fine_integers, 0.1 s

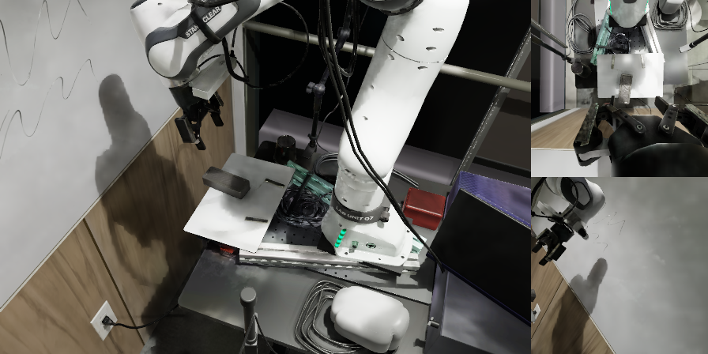R 371 -3 236, -33 0 -94, 2 100 -1, 88. Camera -34 672 947, 25 -63 -74, -93 -37 0
37101,-308,23589,-314,-28001,75,8843

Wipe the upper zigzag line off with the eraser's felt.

36839,-692,20247,-980,-26877,-200,8843
